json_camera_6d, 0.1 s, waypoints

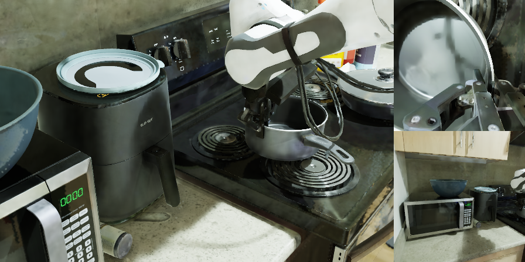R 150 0 1108, 15 77 62, -67 55 -51, 11. Camera 648, 0 -88 -48
{"arm": {"position": [0.150, 0.000, 1.108], "rotation": [0.730, 0.335, -0.595, -0.665, 0.546, -0.509], "gripper": 0.011}}

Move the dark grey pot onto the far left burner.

{"arm": {"position": [0.139, -0.003, 1.112], "rotation": [0.831, 0.276, -0.483, -0.541, 0.602, -0.587], "gripper": 0.000}}
